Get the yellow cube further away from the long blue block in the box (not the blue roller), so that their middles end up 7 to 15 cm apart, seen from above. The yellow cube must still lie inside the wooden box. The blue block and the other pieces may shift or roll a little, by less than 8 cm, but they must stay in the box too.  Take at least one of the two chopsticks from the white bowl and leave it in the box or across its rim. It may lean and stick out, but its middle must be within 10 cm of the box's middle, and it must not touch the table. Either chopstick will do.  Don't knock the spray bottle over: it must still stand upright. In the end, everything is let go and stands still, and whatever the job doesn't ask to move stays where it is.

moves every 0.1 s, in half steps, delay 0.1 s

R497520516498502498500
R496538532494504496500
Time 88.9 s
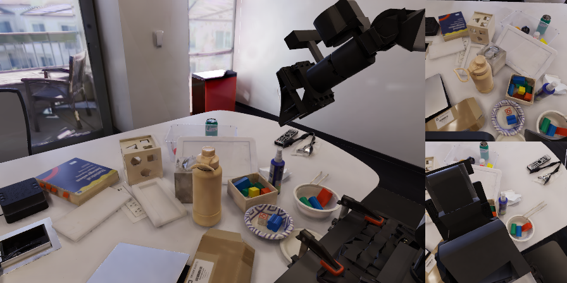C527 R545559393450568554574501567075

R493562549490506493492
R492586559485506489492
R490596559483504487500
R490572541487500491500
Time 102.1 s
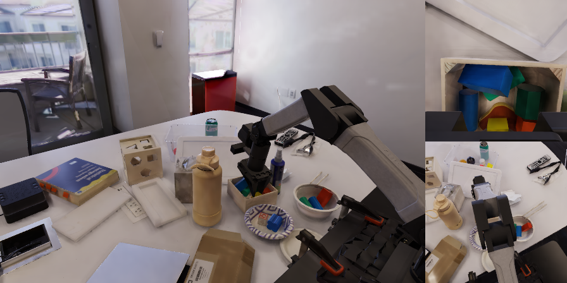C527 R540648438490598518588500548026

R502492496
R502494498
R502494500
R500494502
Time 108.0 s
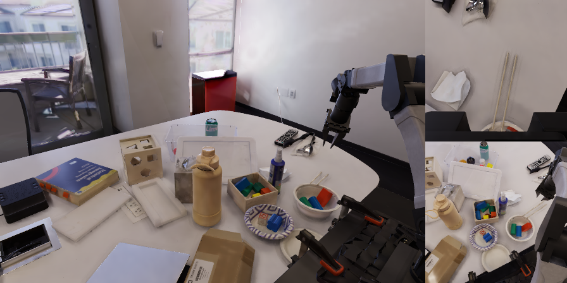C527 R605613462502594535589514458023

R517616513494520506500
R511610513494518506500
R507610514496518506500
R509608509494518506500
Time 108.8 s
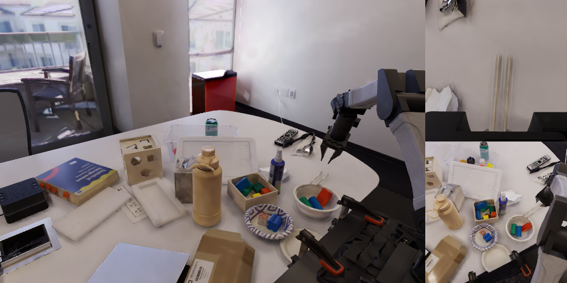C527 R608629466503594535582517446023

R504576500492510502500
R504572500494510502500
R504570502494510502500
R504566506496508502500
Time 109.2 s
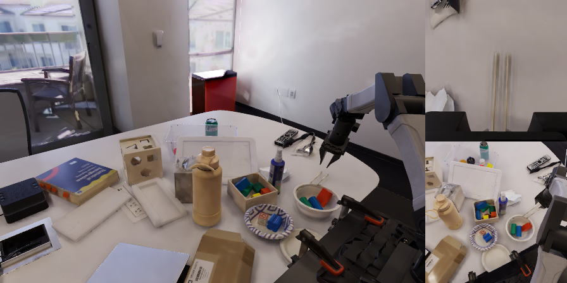C527 R607633465503594533581518444023

R506562504496508500500
R506556504496506500500
R506548506
R506546506
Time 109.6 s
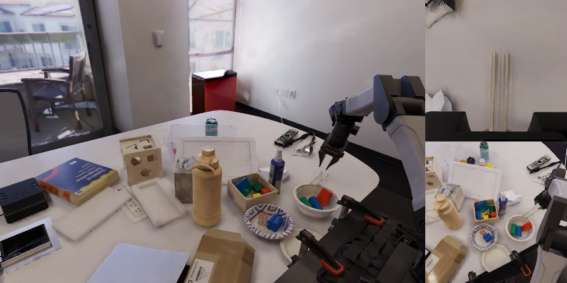C527 R607635465502595532580518442023

R506546506
R506546506
R506542502
R506530498
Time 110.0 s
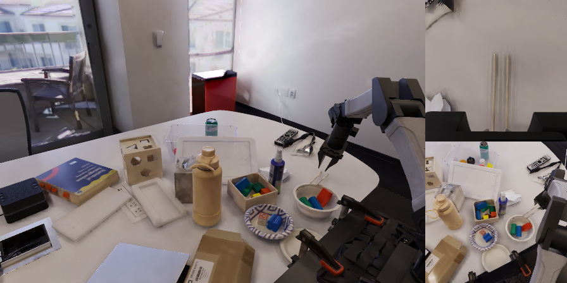C527 R607639466502595532579518441023

R506512500
R506498506
R504492508
R500494504
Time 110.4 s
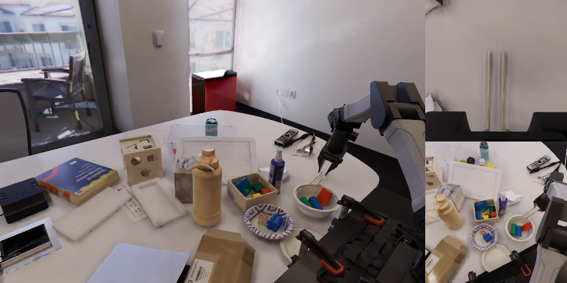C527 R608641466503595531579517441023

hold
R498500496
R498500496
hold
R498500496
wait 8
R508504496
R516508495498502500500
R514516497
R514522497496502500500
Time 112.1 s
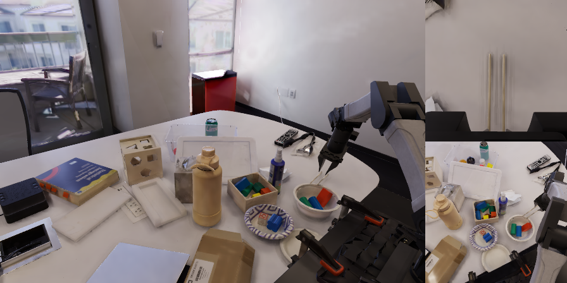C527 R609641466504595531578517440023

R510530497
R506540498
R504536500
R504534504498500500500
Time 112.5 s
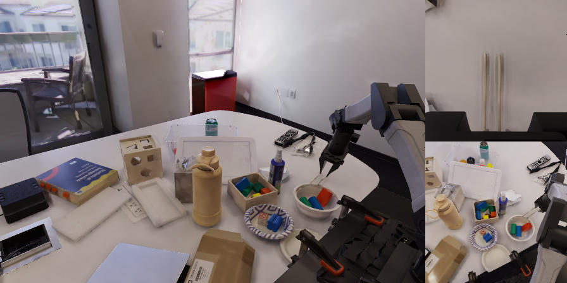C527 R609644465503596529578516439023

R504528508
R505526512500500500500
R505520514
R505520514
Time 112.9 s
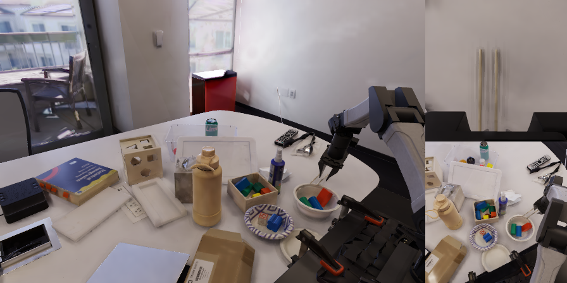C527 R609648464503596528578515439023

R502522508
R500524508
R501522510
R501518510
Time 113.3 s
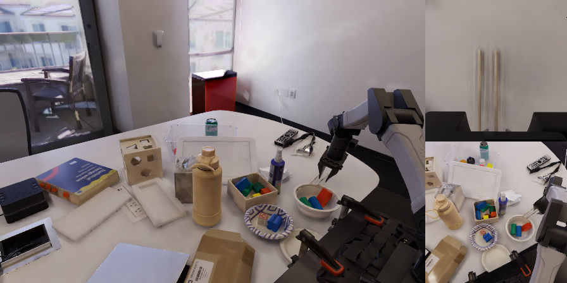C527 R609649464503596527578515439023

R501512512
R501508512
R501508514
R501508510
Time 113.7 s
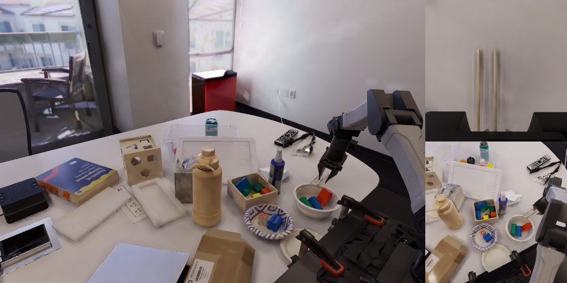C527 R609650465503596528578515439023

R500506506
hold
hold
hold
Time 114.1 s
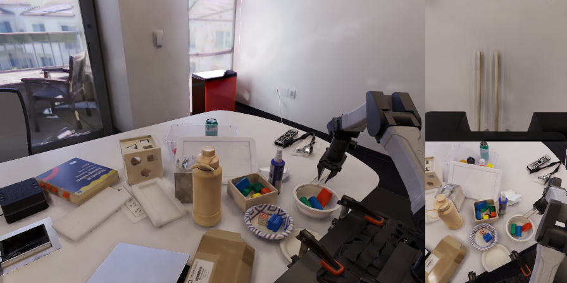C527 R609651466503596528578515439023

hold
R500500500498500500477
R500500500498500500477
R500500498498500500490
R499502490
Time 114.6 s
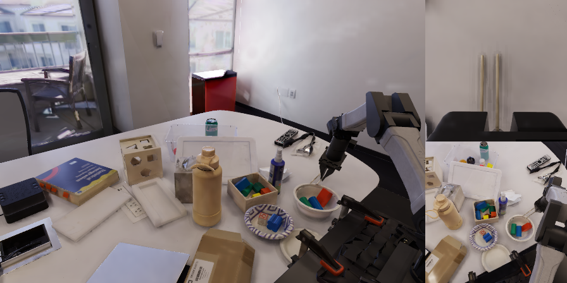C527 R610650467504595530578516439002

R499504488
R499504488
R500472504502500500498
R501442520510500499498
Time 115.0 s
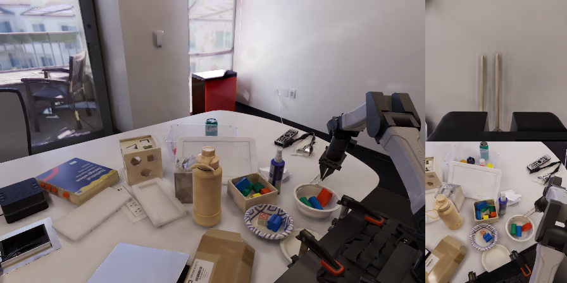C527 R610650467504595530578516439002

R501422514510500499498
R501402510512500499498
R500390502512500499498
R500386496512500499498
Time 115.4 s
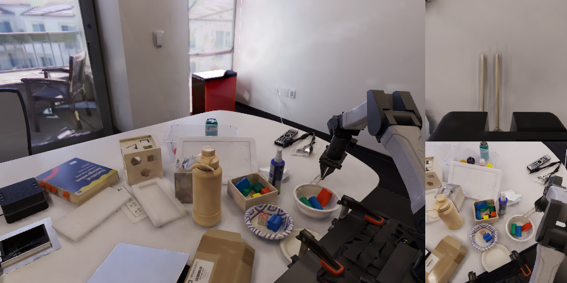C527 R609646466504595530578516440002

R500408500510500499498
R500434502508500500498
R500456502
R500464498
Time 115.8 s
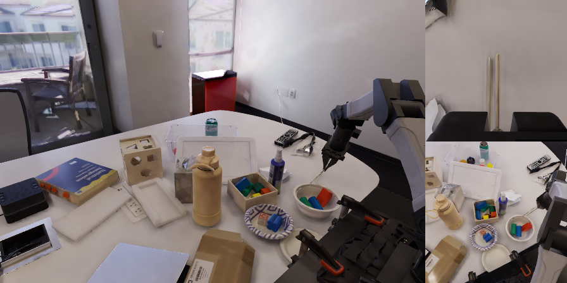C527 R609639466504594533578518440002

R500464500
R500464500
R500464504
R500466506
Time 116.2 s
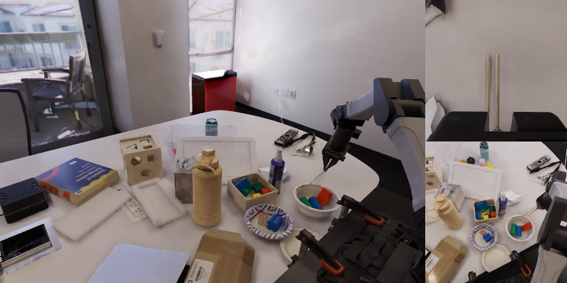C527 R609637465504594533578518440002

R500478506
R500494500
R500508496
R500512494
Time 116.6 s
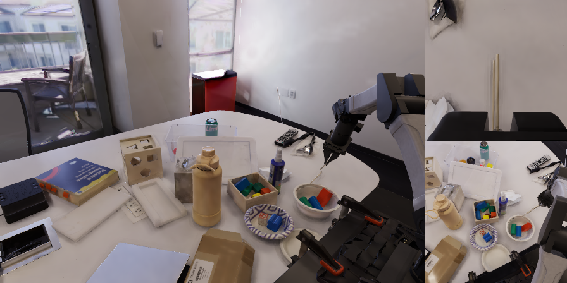C527 R610633467504593536578519441002

R500512496
R500510496
R500510496
R500510496
R500510496
R500510496
R498510496
R500510496
R500510496
R500508498
R500508498
R498508498
R500508498
R492484497500496500498
R484462493500492498498
R469420488502486494498
R461378486505480492498
R443338487511474489498
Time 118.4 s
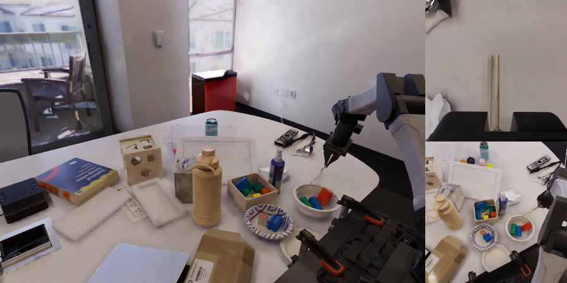C527 R608632463503595531579516441002

R454350503517478491498
R454344503519478489498
R443360489515476487498
R428364474511472485498
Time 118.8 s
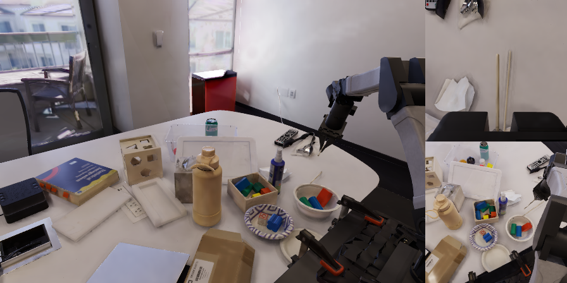C527 R599613463503593537585517450002

R416376475511472485498
R411384479515472485498
R417396483517476487498
R449416491515484489498
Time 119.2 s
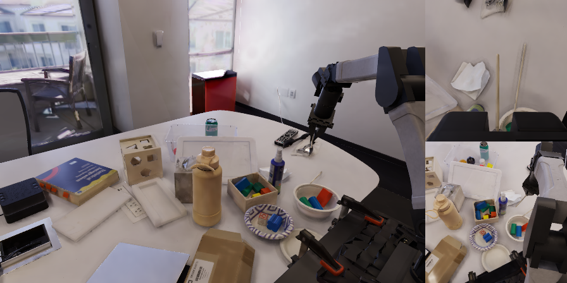C527 R584603458502593538592513463002

R451428491515486491498
R443436489515486491498
R429440484515484489498
R439442488513488491498
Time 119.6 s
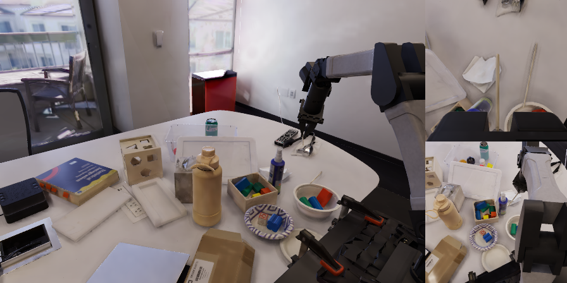C527 R576600456503592540595510469002

R431448484516488493498
R433454484516490495498
R427456484516490495498
R444452497518494497498
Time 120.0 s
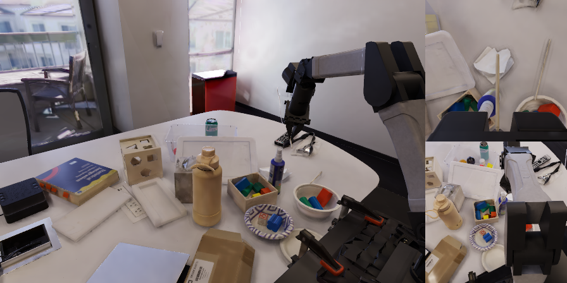C527 R564601451503592540597506477002

R436462498520490497498
R434476498520490497498
R426488499522488497498
R438480506522490499498
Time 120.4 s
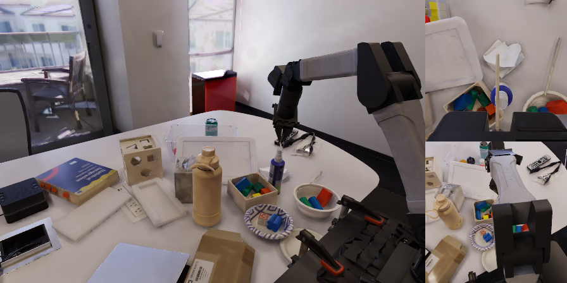C527 R555603447504591540599503484002

R443494512524488501498
R451514517524488501498
R453534513524484499498
R463514520522488501498
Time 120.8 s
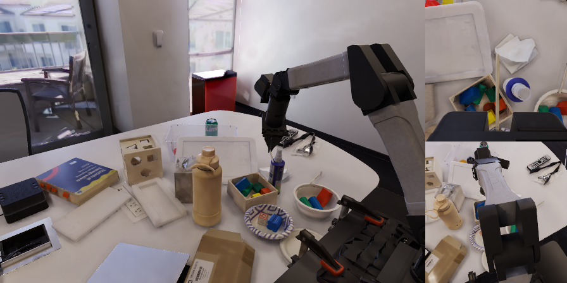C527 R548610443504591542599500490002

R457520525524484501498
R456532529524484501498
R459558523522482499498
R467548518518484497498
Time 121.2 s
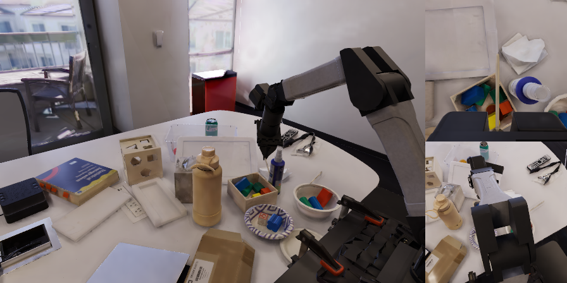C527 R544617443502588547600500496002

R471558522516488499498
R474560528516492501498
R474558532516494501498
R478562529514494501498
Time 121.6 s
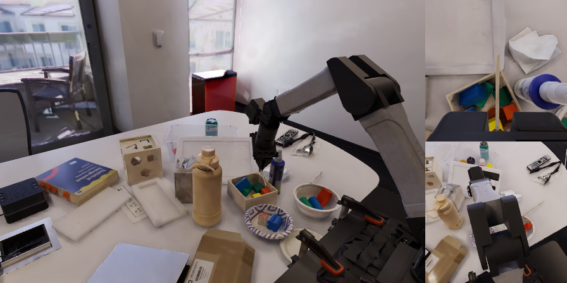C527 R542628443501588548600499499002

R478554527514494501498
R478544527514494501498
R480530525514494501498
R480524525514494501498
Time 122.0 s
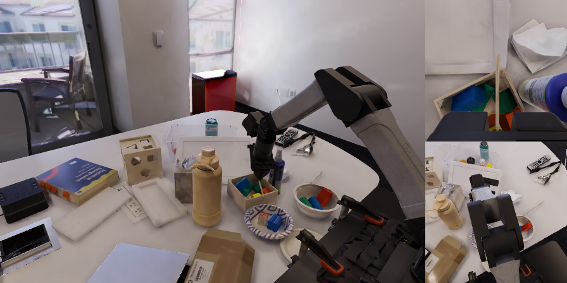C527 R542638444502588548600499499002

R481518523512494501498
R481516521512494501498
R483510519510494501498
R483508519512494501498
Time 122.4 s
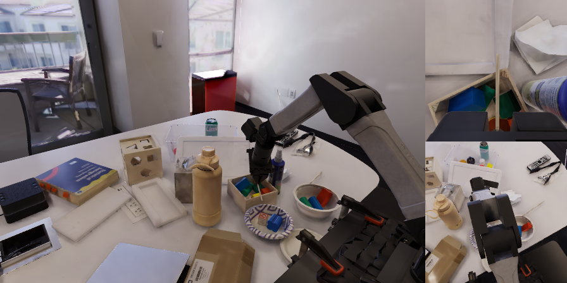C527 R541642444501588548600499499002

R483506519512494501498
R485510517512494501498
R487514513510494499498
R487512511508494500498
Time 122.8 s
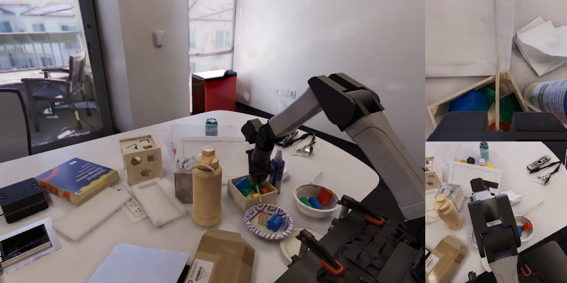C527 R541643445501587550600500499002

R487506513508494500498
R487502511508494500498
R487502511508494500498
R487502511508496500498
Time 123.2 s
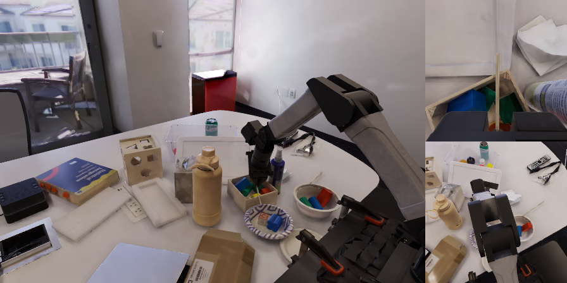C527 R541644445501587550600500499002

R489502511508496500498
R489500509506496500498
R493500508
R496500506
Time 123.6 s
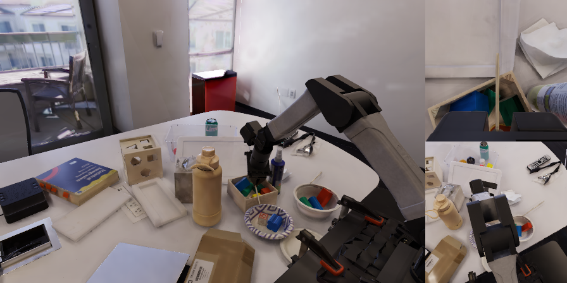C527 R540644446500585552600499501002

R498500504
hold
hold
hold
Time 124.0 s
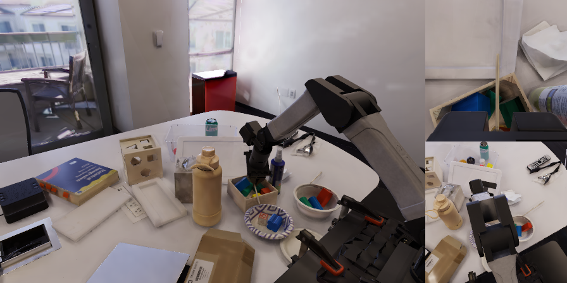C527 R539644446500585553600499502002

R500500500500500500528
R500500500500500500528
R500500500500500500523
R500494502
R498490504
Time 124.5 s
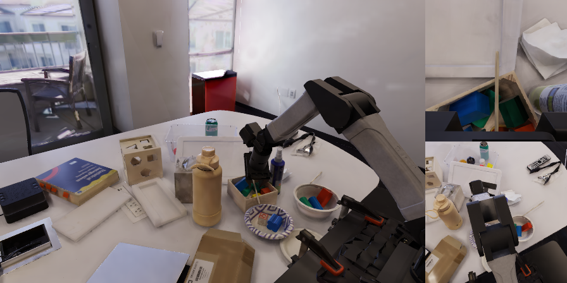C527 R540645446500585552600499502030

R498490504
R498490504
R491456517508500505500
R482422531515500509500
R482390531519500513500
R484358531523500515500
R491340517525500514514
R502346498521500513514
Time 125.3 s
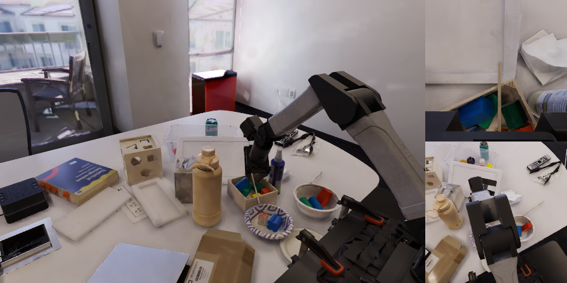C527 R538633449496581558600503502037

R515382477513500509513
R522418465506500506500
R518452469
R511470479
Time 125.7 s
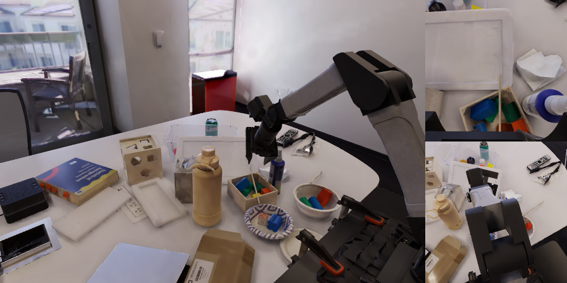C527 R540620445494578562600506502051

R503474492
R502474496
R502474496
R502472496
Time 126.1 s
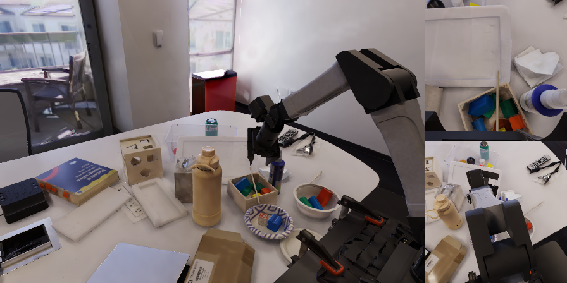C527 R541620444494579561600506502051

R500474498
R498478500
R498488500
hold
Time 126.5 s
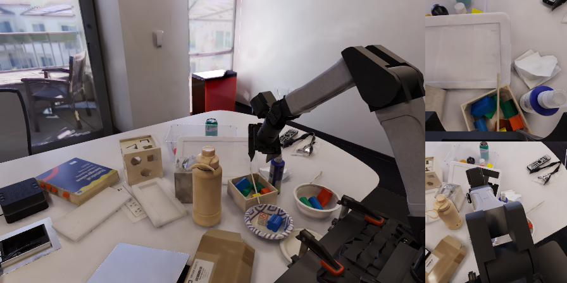C527 R540616445493577563600507502051

R502506496
R502508496
R502508496
R502506496
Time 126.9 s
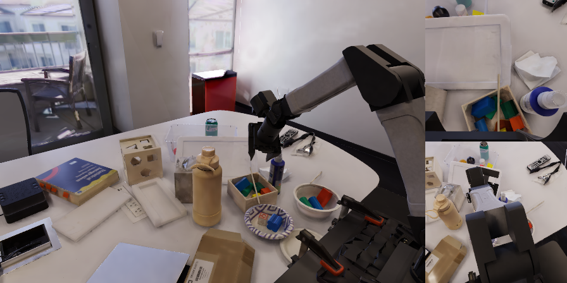C527 R540616445493577563600507502051

R502506498
R500506498
R500506498
R500506498
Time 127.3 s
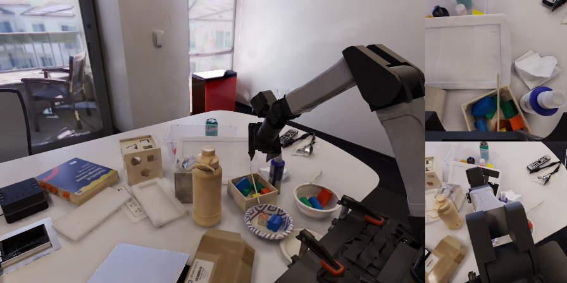C527 R540616445493577563600507502051

R500506498
R502506498
R502504498
R502504498
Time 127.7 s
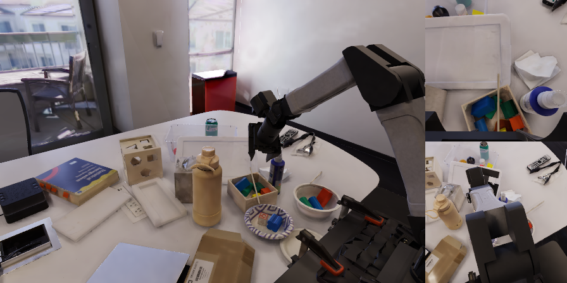C527 R540616445493577563600507502051

R500504498
R502504498
R500504498
R502504498
R500504498
R502504500
done
